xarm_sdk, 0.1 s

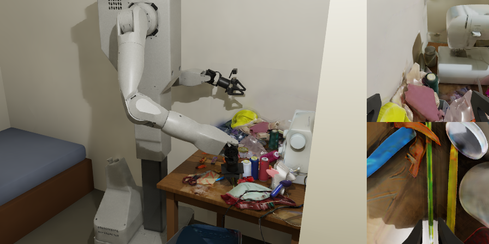R 504 -254 22, 3 31 -95, 97 22 10, 15. L 454 259 329, 94 3 -35, 2 -100 -2, 90. Base. Camera 744 -1813 894, -28 90 -34, 95 30 0
right.set_servo_cartesian([503.8, -254.3, 22.0, 174.0, -17.1, 104.5])
right.set_gripper_position(144)
left.set_servo_cartesian([453.7, 258.9, 328.6, -176.2, -69.5, -2.6])
left.set_gripper_position(846)
base.move(0.0, 0.0, 0.0)

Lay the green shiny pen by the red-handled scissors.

right.set_servo_cartesian([504.4, -252.5, 17.4, 174.5, -17.2, 104.0])
right.set_gripper_position(151)
left.set_servo_cartesian([453.7, 258.9, 328.4, -176.2, -69.5, -2.6])
left.set_gripper_position(845)
